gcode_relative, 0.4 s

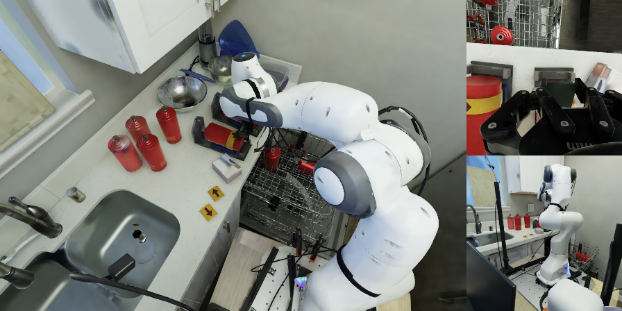R 470 -385 132, -11 1 -99, -6 100 2, 46. Camera 249 197 878, 25 -50 -83, -89 -45 0

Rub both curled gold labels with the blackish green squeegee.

G91 G1 X-0.4 Y8.2 Z-1.1 A0.1 B0.1 C-0.2 S30.3
